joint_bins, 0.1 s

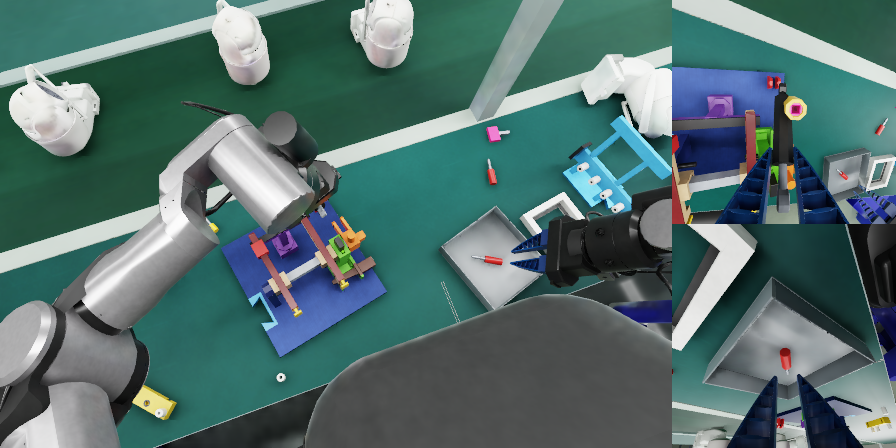R joints 11 -35 -28 -98 -68 87 11, 246 -368 59, 26 42 -87, -85 53 0, 19. L joints -69 27 -51 -90 60 83 5, 419 -40 182, 20 -25 -95, 27 -91 30, 20. Camera 144 23 878, 31 -11 -94, -33 -95 0

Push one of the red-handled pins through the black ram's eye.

128 128 128 128 128 128 128 47 121 117 117 147 126 124 127 0
